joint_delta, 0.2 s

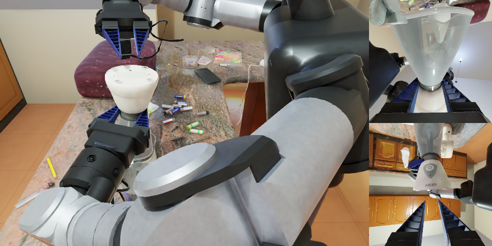R joints -96 -40 48 -58 -144 85 19, 368 89 381, -37 82 -43, -90 -44 -7, 35. L joints -70 79 -90 -85 25 -77 -137, 363 118 265, -1 -100 8, 100 0 8, 54. Camera 146 585 588, 17 -79 -59, -98 -21 0

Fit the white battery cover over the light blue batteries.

R420470518505533526558515 L500500499500499501500459
